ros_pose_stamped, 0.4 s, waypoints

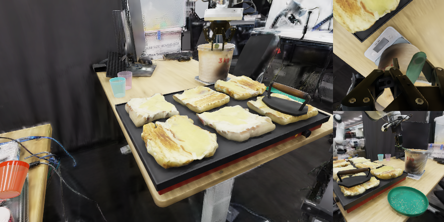R 719 -230 213, 12 -20 -97, 83 56 -1, 43. Camera 205 528 382, 66 -57 -48, -66 -75 -2
pose: {position: {x: 0.7193, y: -0.2300, z: 0.2133}, orientation: {x: 0.465, y: 0.878, z: -0.058, w: 0.101}}
gripper: {position: 0.0425}

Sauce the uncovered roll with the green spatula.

pose: {position: {x: 0.7269, y: -0.2338, z: 0.2097}, orientation: {x: 0.466, y: 0.877, z: -0.055, w: 0.103}}
gripper: {position: 0.0207}
